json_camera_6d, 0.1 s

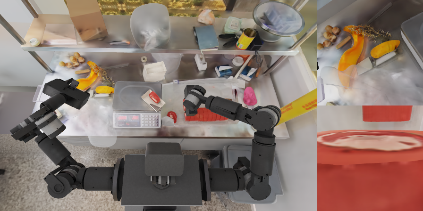R 171 1 1012, -3 22 97, 5 97 -22, 69. L -392 -99 818, 1 -41 91, 87 46 20, 86. Camera 1098, 2 -41 -91
{"right": {"position": [0.171, 0.001, 1.012], "rotation": [0.999, -0.040, 0.037, 0.047, 0.974, -0.222], "gripper": 0.069}, "left": {"position": [-0.392, -0.099, 0.818], "rotation": [0.499, -0.786, -0.364, 0.866, 0.458, 0.198], "gripper": 0.086}}

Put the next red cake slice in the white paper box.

{"right": {"position": [0.152, -0.025, 0.967], "rotation": [0.995, -0.078, 0.062, 0.087, 0.982, -0.169], "gripper": 0.068}, "left": {"position": [-0.392, -0.099, 0.818], "rotation": [0.500, -0.786, -0.364, 0.866, 0.459, 0.199], "gripper": 0.086}}
